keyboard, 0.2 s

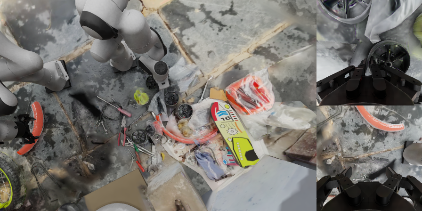R -637 853 -48, 0 100 0, -30 0 95, 85. L 8 1134 273, -1 100 5, -95 0 -32, 8. Camera 1170, 0 100 8, 100 0 0

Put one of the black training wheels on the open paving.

L> r24 x8
